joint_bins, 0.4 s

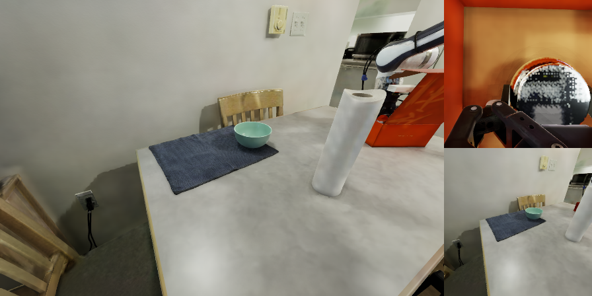R joints -45 64 21 -60 -19 100 2, 566 -361 33, -31 19 -93, 49 87 1, 80. Camera 257 599 373, 77 -39 -51, -47 -88 -2

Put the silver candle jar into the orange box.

130 127 125 128 131 128 127 115
